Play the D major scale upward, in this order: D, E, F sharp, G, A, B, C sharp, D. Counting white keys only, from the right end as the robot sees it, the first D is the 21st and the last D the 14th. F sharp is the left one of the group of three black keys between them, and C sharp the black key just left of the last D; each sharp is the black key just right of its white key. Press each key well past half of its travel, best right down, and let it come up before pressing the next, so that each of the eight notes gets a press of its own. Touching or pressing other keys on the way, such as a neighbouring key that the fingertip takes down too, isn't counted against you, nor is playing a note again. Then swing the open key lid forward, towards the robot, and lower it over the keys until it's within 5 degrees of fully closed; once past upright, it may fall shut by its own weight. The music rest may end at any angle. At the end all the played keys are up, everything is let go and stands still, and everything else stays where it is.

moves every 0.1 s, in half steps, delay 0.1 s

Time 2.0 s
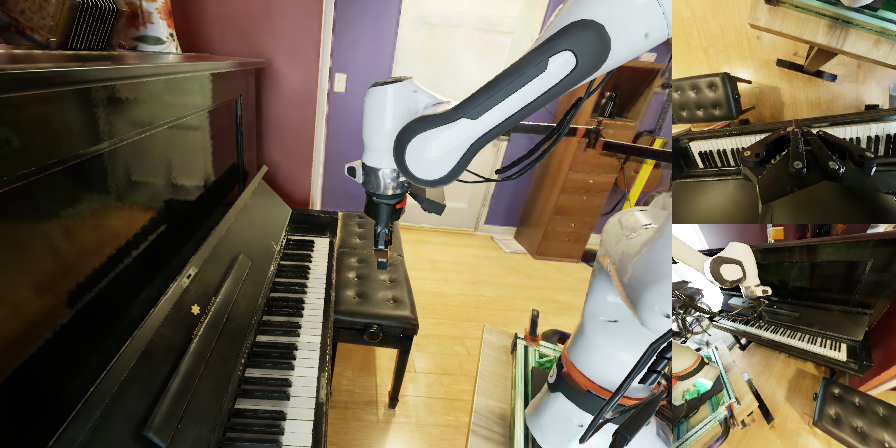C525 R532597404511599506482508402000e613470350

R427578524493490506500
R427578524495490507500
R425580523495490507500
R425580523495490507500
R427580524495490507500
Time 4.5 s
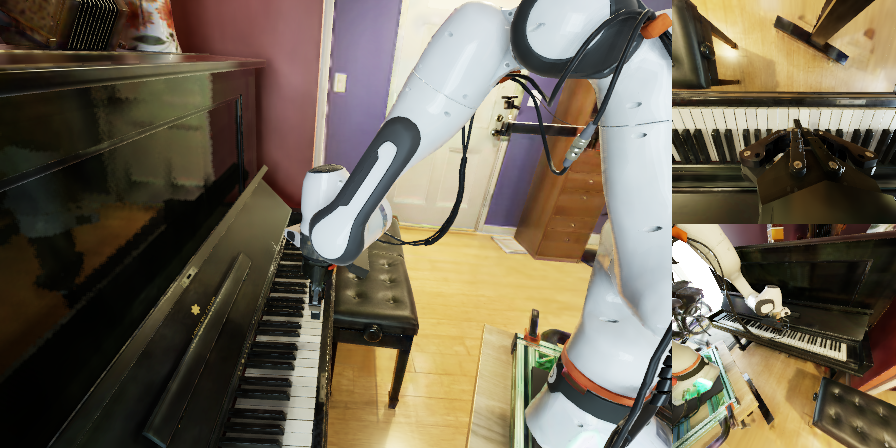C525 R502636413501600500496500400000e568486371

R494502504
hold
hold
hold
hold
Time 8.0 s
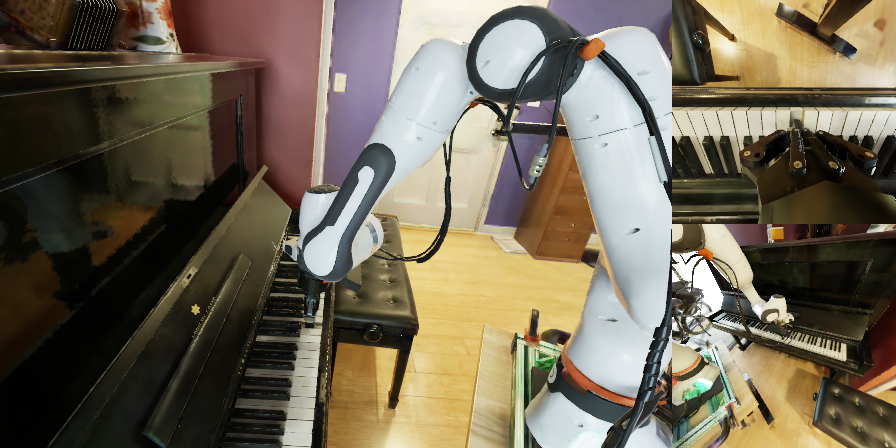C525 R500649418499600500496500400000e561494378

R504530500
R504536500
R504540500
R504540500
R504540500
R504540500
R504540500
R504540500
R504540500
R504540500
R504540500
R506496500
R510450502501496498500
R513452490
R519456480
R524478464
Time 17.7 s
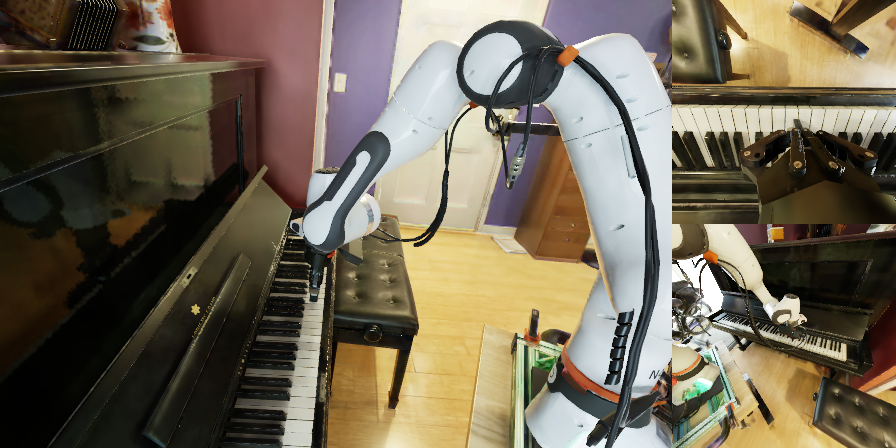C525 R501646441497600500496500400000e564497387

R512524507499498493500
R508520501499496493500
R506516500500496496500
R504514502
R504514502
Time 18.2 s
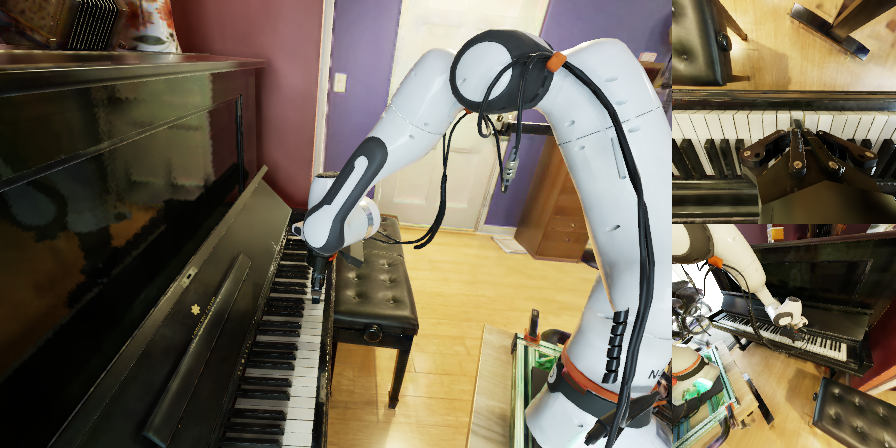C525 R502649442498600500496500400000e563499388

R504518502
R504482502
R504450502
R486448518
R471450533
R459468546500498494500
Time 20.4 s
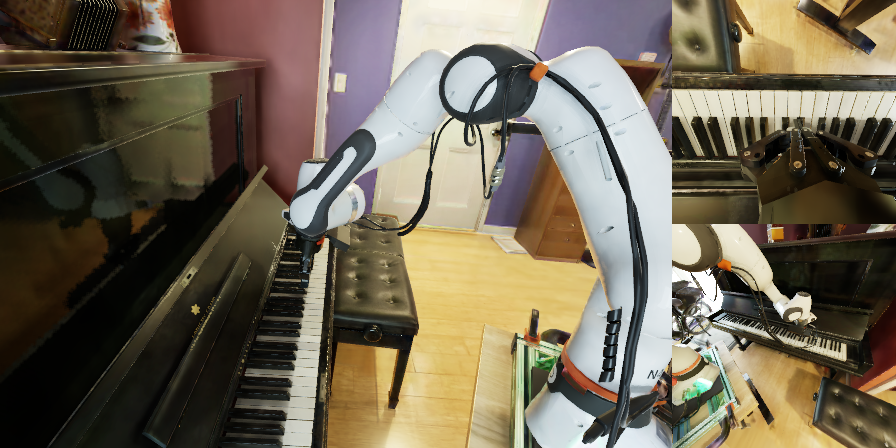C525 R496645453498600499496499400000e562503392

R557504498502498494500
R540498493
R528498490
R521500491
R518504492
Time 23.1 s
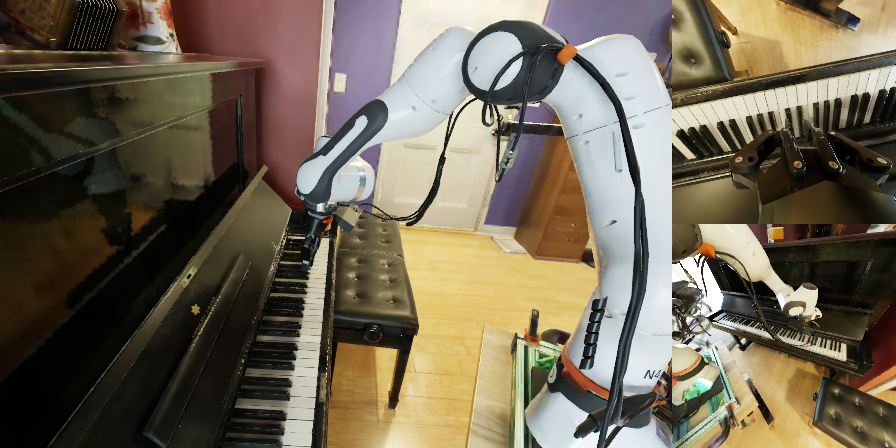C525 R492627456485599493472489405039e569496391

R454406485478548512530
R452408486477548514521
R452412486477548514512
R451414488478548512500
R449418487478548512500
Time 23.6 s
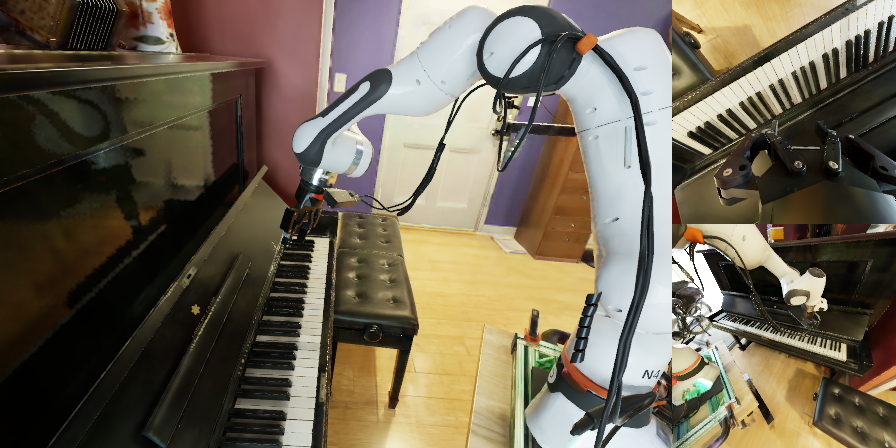C525 R481612456470595488448473419069e572493389

R447422487476546512500
R444426488475546513500
R444430488475546513500
R442436489475546513500
R441440491477548514500
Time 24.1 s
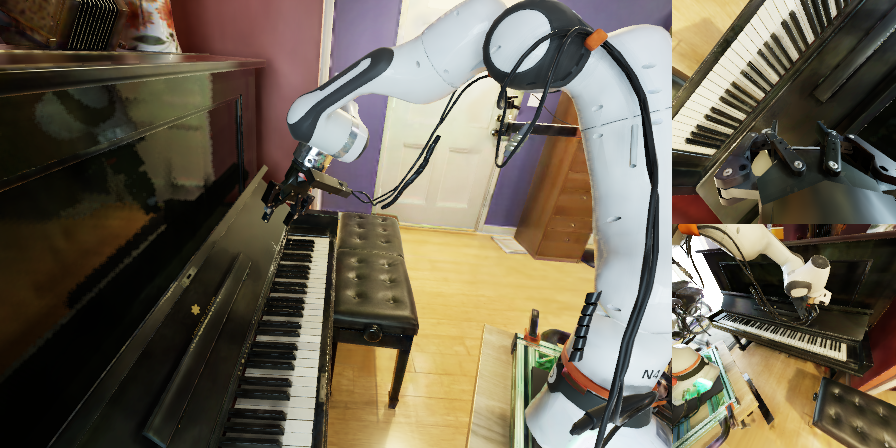C525 R469599457455589487432457440069e573491388

R438446493477548514500
R435452495479548515500
R432464496479548515500
R432476496481546514500
R448490494485534509500
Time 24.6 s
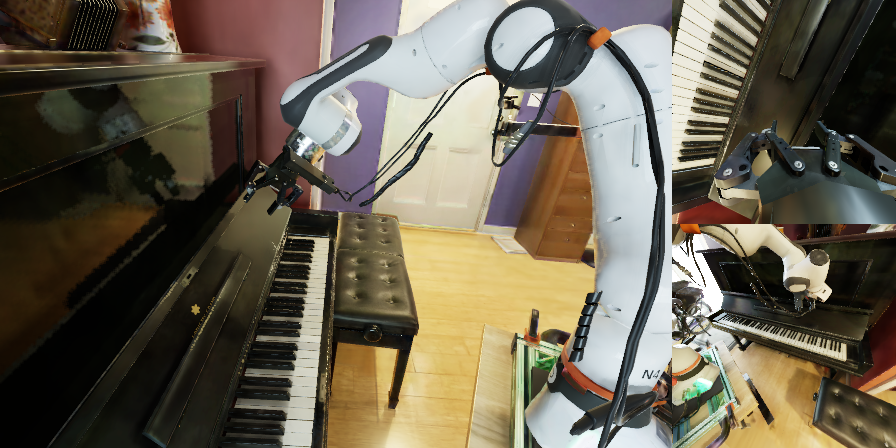C525 R457590457442581491425442468069e572492388

R452504495486532507500
R456512497486530507500
R460514498487528505500
R464512498490524504500
R468512498491522505500
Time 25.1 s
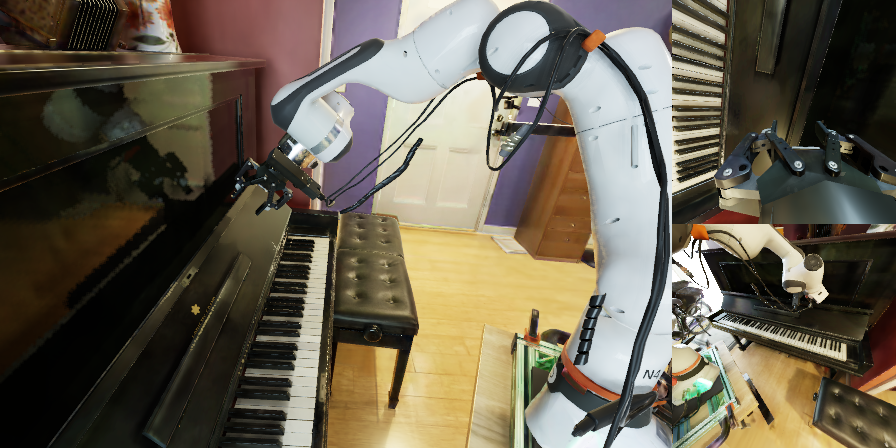C525 R450591457436577496424437485069e570493388

R469510496491520505500
R472512495491520505500
R474512494491518505500
R479512493491518505500
R479510493491518505500
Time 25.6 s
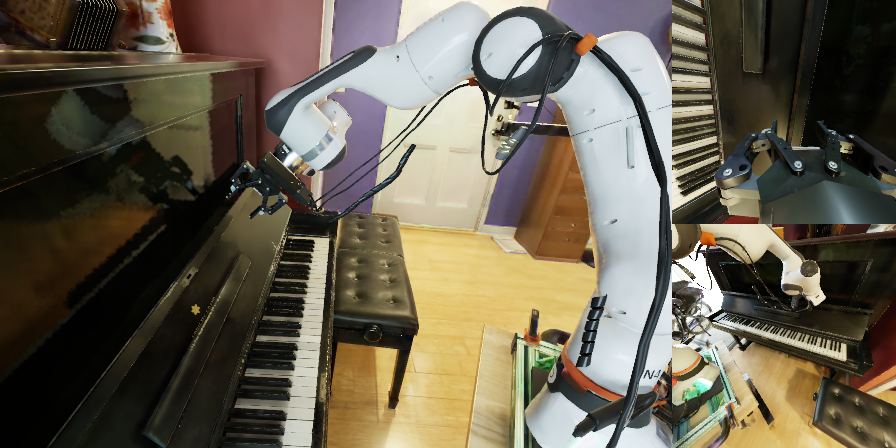C525 R447593458433574500426433495069e568495388

R483508493492514503500
R488504493495510502500
R490500494496506500500
R492500494
R492498494
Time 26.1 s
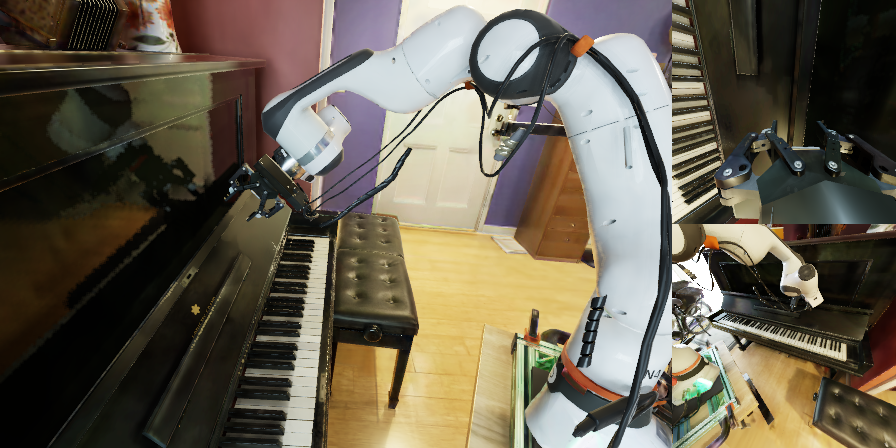C525 R446594458431573502427431500069e567496389

R492500494
R492500494
R494500493
R495502496
hold
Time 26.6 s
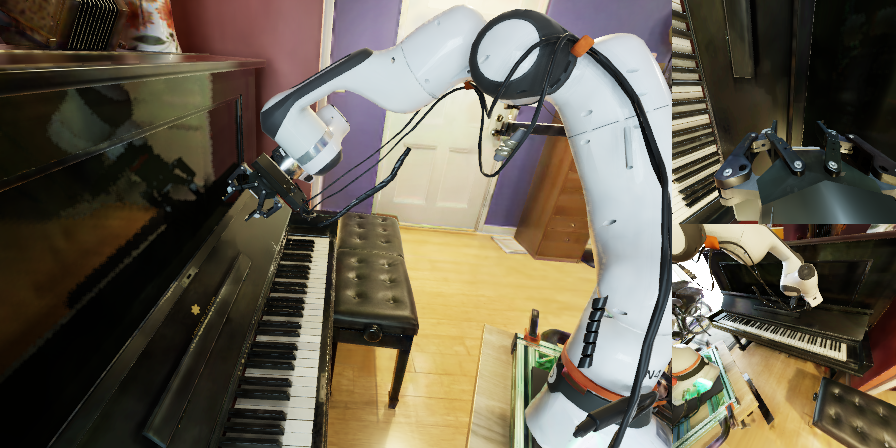C525 R445594457431573501427431502069e567496388

hold
R503502503
R505502504
R503500503
hold
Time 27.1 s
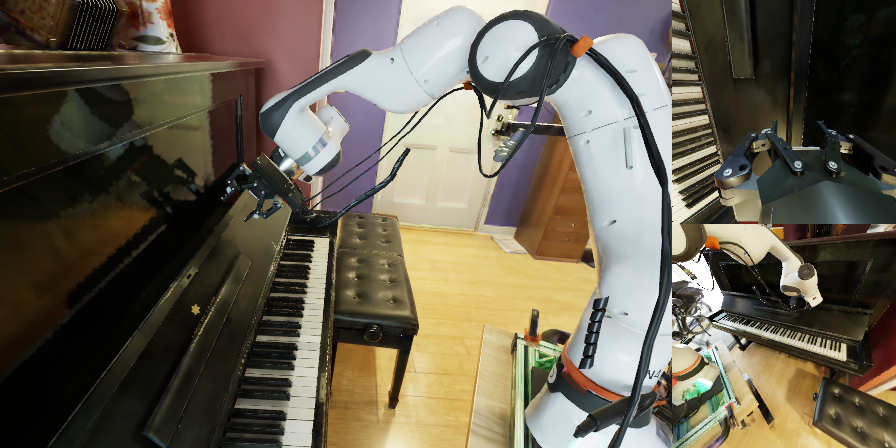C525 R445594457432573502427431502069e567496388

hold
hold
hold
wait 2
R491510501500500500475
R481520499500500500475
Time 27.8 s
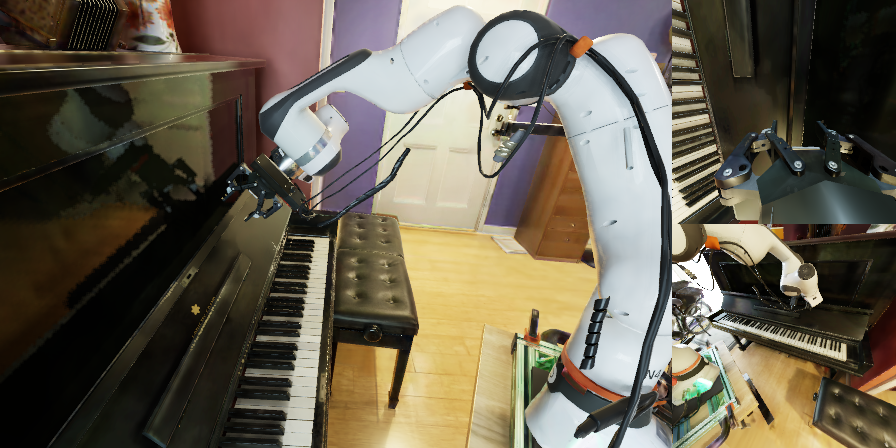C525 R445594457432573502427432502066e566496388

R483520499500500500460
R487516501500500500460
R492508503500502500460
R495502507500502500462
R498500506500502500472
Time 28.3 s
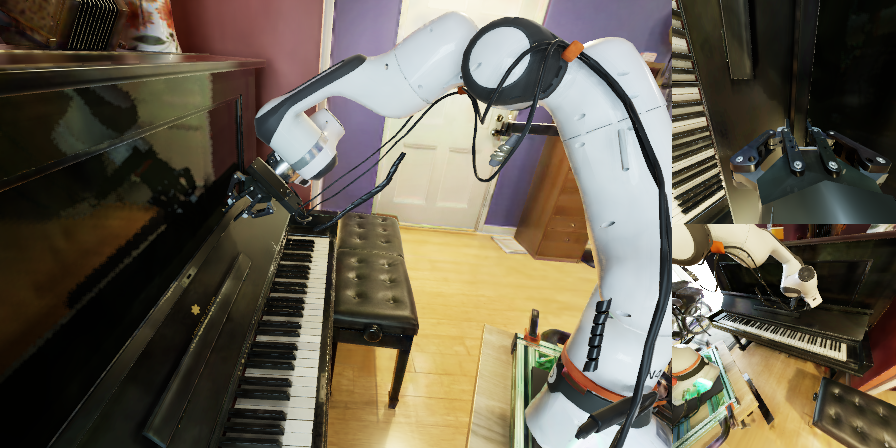C525 R442596456432573501427432502022e565498389

R502504505500500500478
R502504505500500500478
R502504505500500500478
R502504505
R502504505
R502504505
R502504505
R517494505
R533484505
R542480504501500503490
R552476505
R564470503501500513490
R575464503502500522490
R590458503502502531490
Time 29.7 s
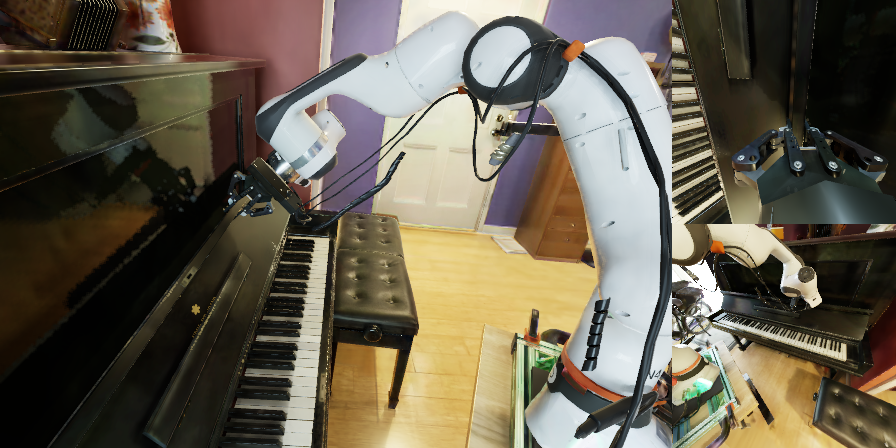C525 R443595456428569501431428502022e567497390

R597458501502502536490
R603460502503502540490
R608462502502502542490
R612468501502502546490
R617472501503502549490
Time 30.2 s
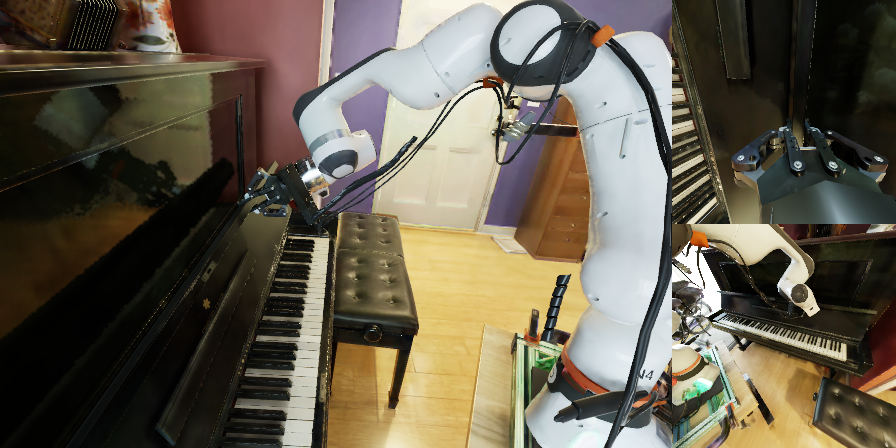C525 R453590456413548501452413501023e577492393

R618478502503504551490
R618484502502504553490
R619492500503506551490
R621498501503506551490
R621506501502508542490
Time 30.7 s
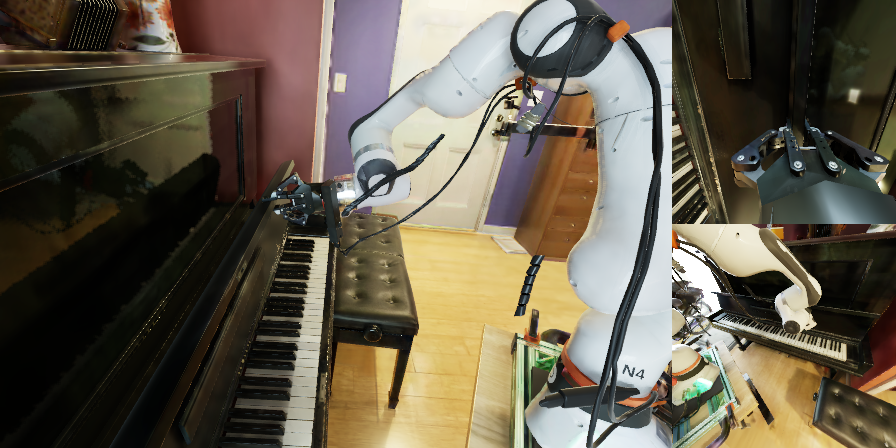C525 R467586456401517499483401501022e587490397

R618512502502508536490
R611518503503508525490
R605522503504508517490
R596524503505508509490
R592526504505506504490
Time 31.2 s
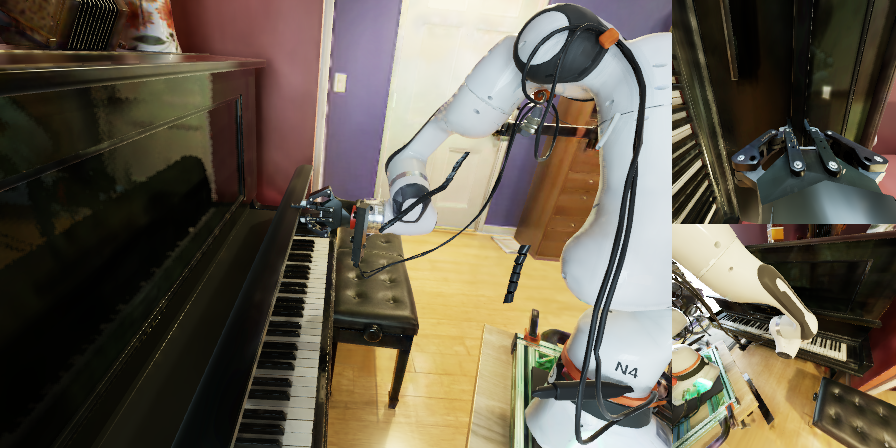C525 R483589455400500501500400501023e594492402

R587524504504506500540
R585522505503506497540
R578520505503506497540
R568514503504504500540
R546506498506502507533
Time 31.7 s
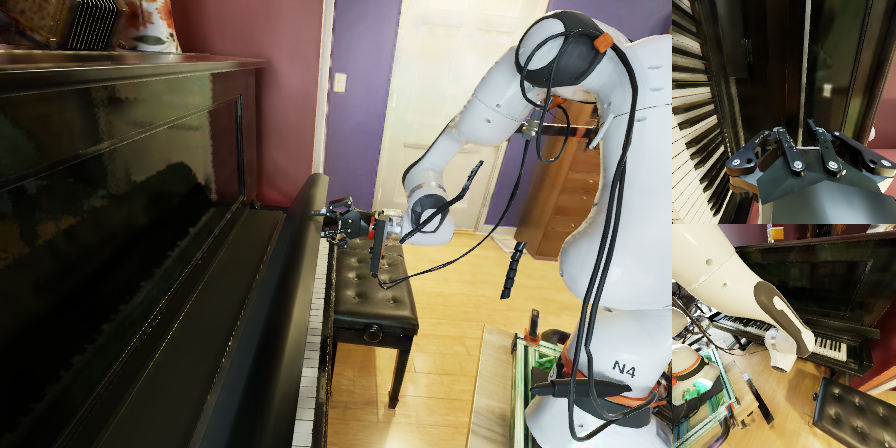C525 R497598456400504502496400503048e597493405

R527490498507500514524
R518490499508500516515
R516492498508498516506
R516498498509498521500
R515502500510498524500
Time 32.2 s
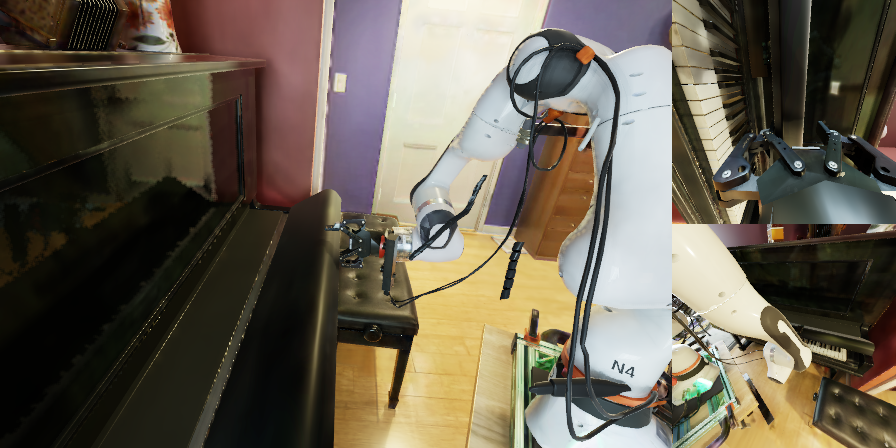C525 R503612456400507504493400504073e598500411

R515504500509498525500
R514504502508498523500
R510496502508498523500
R510488502509498521500
R507476503509498521500
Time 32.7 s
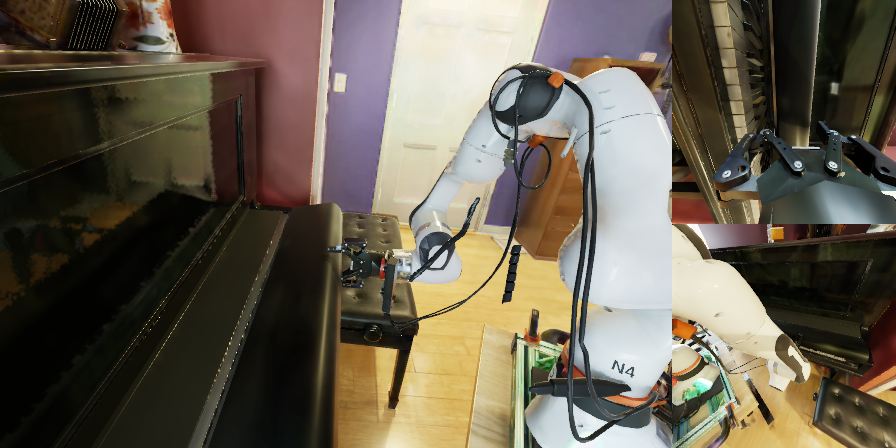C525 R504627456400505503495400504073e598511419

R507468505509500519500
R508462506508500518500
R510460506508500518500
R513462505508500516500
R515474506508500512500
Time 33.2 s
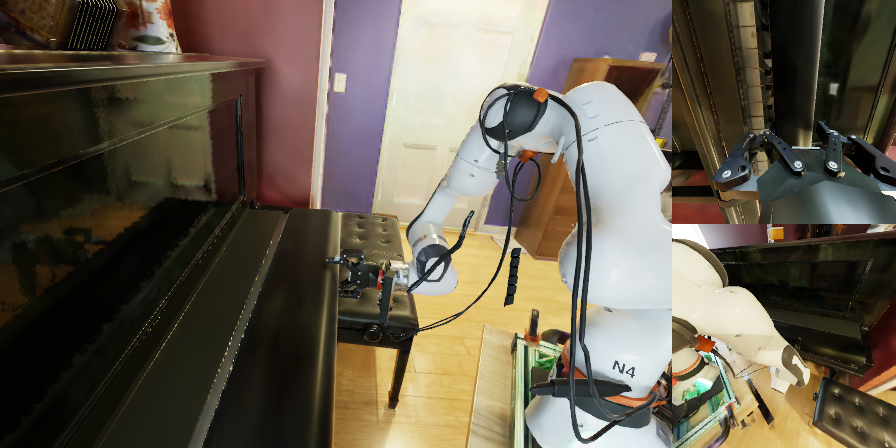C525 R504632455400503502498400504073e598518422

R514486508508502506510
R514498508508502501510
R528506505508502497508
R545514501509500495500
R537510500509500495500
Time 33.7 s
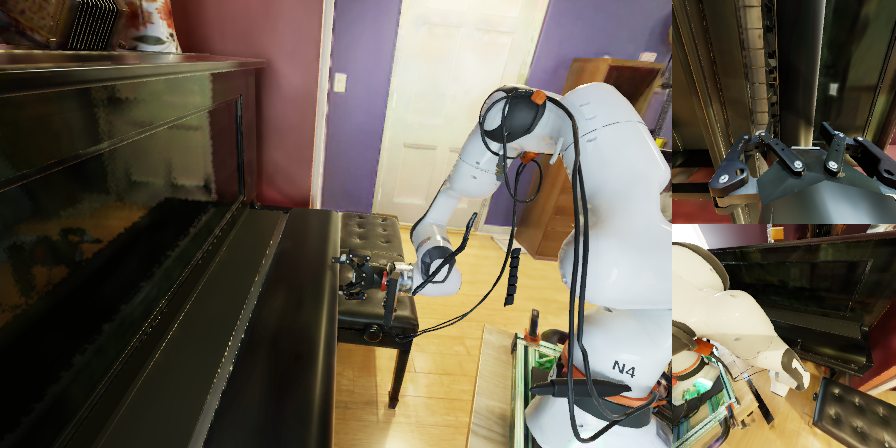C525 R509635456400504502496400503083e598519423

R542502498507502494500
R540492497507502494500
R542486494507502494500
R541482495507502494500
R530474495506502496500
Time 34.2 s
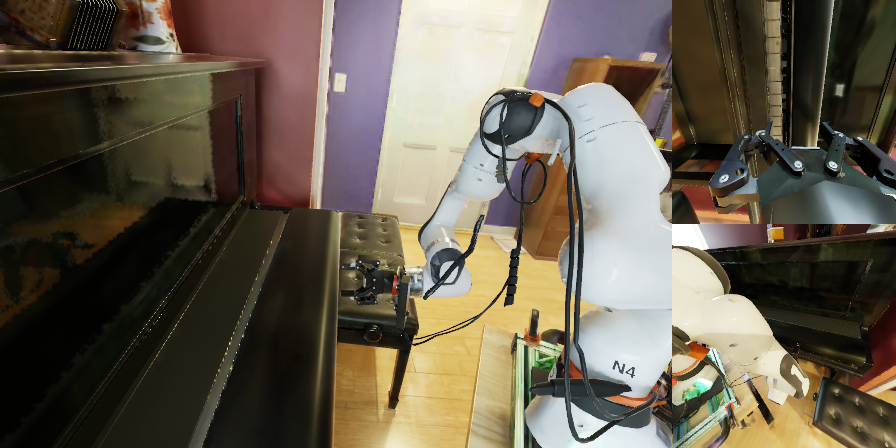C525 R516639457400509502491400503082e599518423

R526468496507502494500
R522464494506502492500
R522462494506502490500
R522460494505502489500
R525460493505502489500
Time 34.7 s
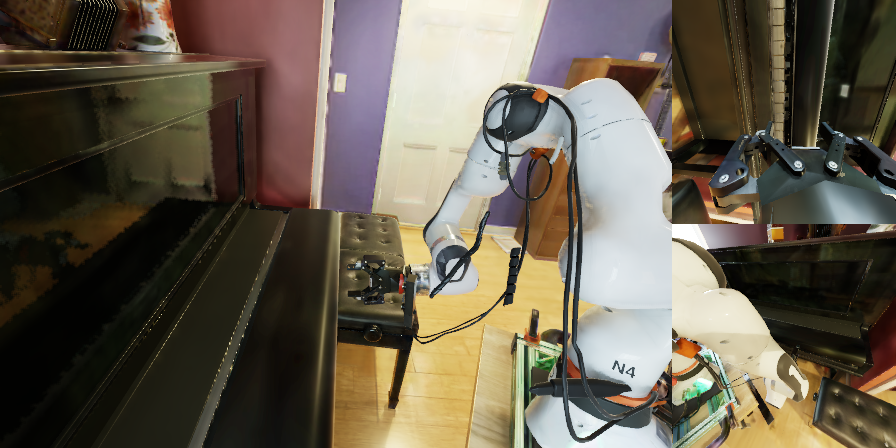C525 R520639457401514502486401502082e600515421

R523460492503502488500
R516464492501502492500
R511468489
R506472490
R504476491
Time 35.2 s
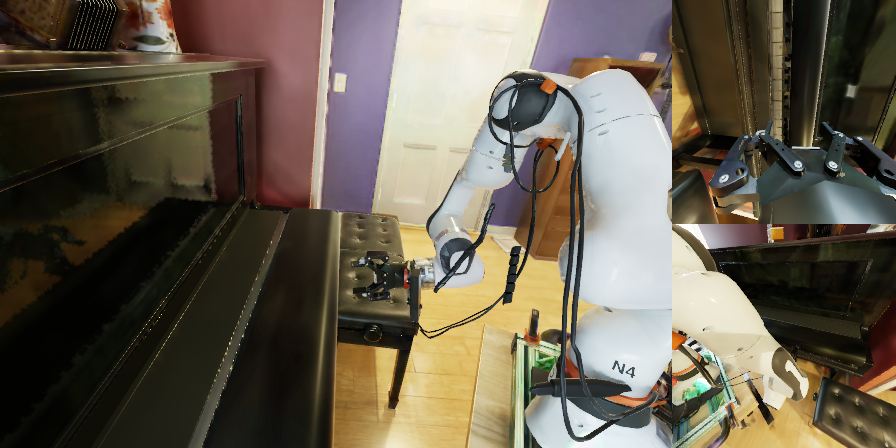C525 R522637457402518502482402501082e600511419

R504476491
R503476493
R504478495
R503482497
R502488501
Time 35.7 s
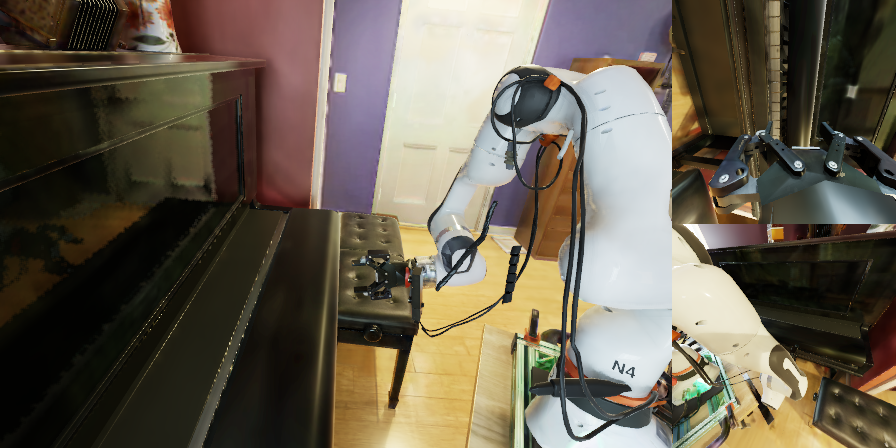C525 R523634456402519502481402501082e600508418

R500494500
hold
R498504504
R498504504
R498504506
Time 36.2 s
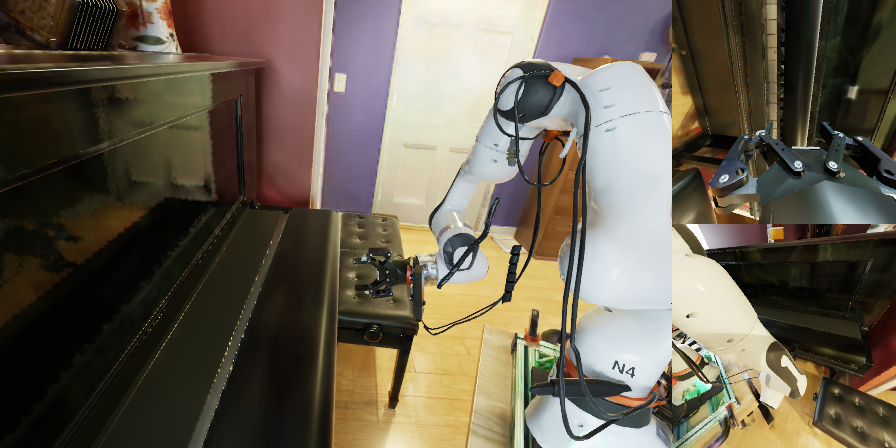C525 R523633455402520502480402501082e601507417

R498504506
R498504506
R498504504
R498506504
R497506501
R497506501
R498504504
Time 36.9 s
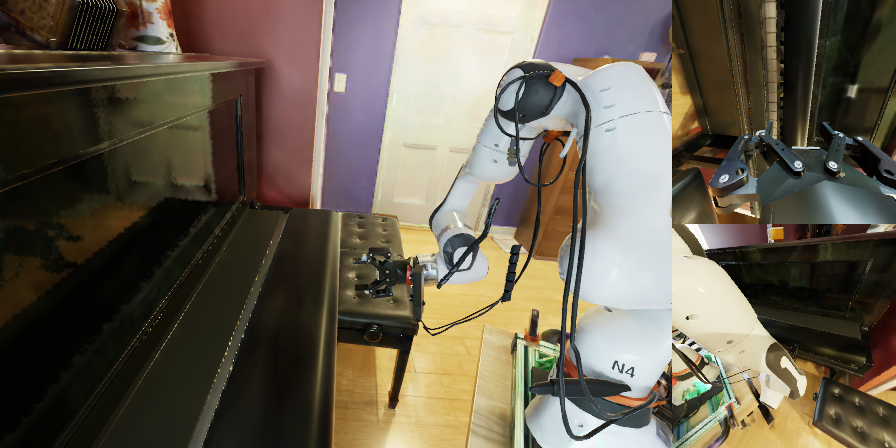C525 R523633455402519503481402501082e601507417

R498502504
R498500504
hold
hold
hold
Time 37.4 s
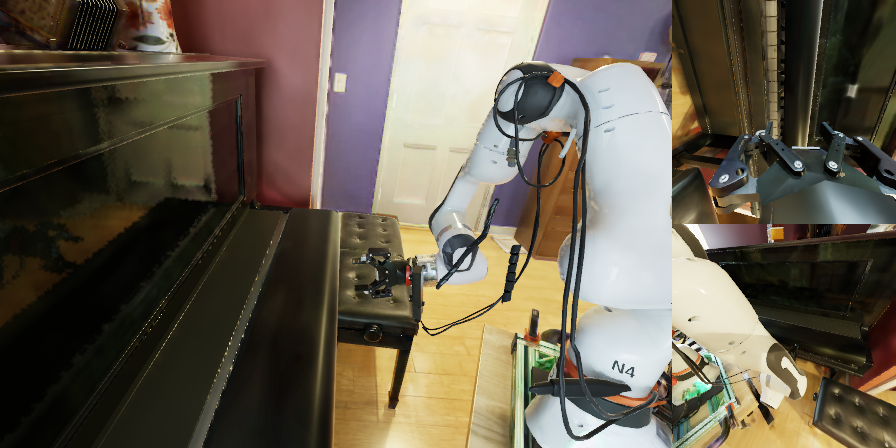C525 R523633456402519503481402501082e601507417

hold
hold
hold
hold
hold
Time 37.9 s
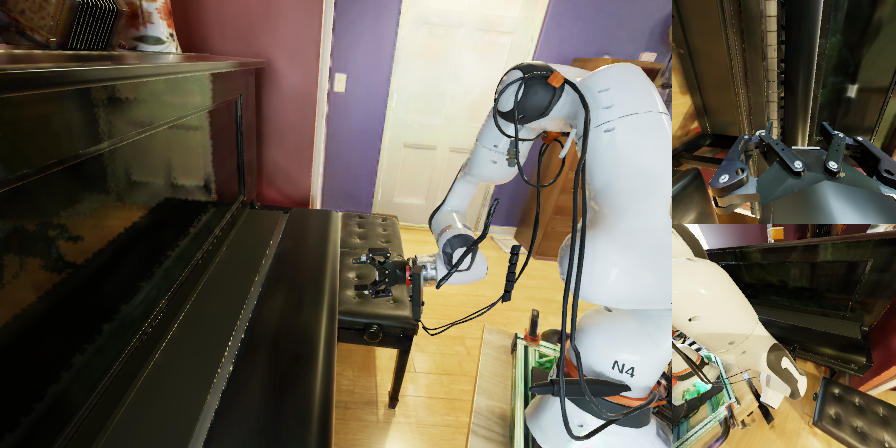C525 R523633456402519503481402501082e601507417

hold
hold
hold
hold
hold
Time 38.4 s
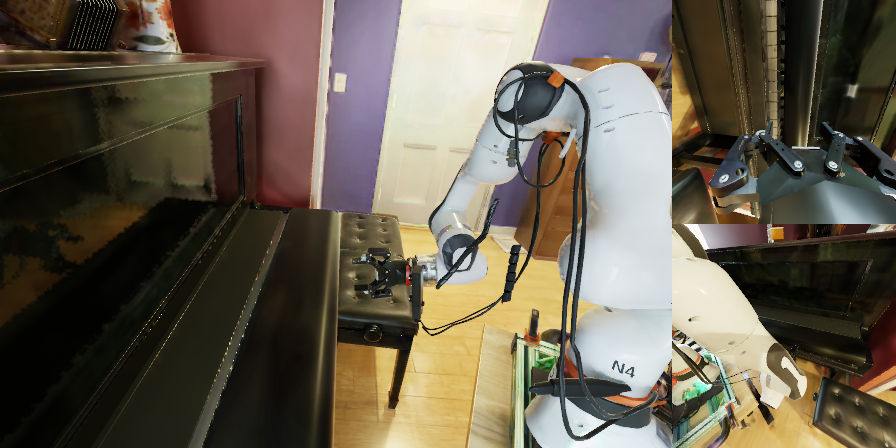C525 R523633456402519503481402501082e601507417

done
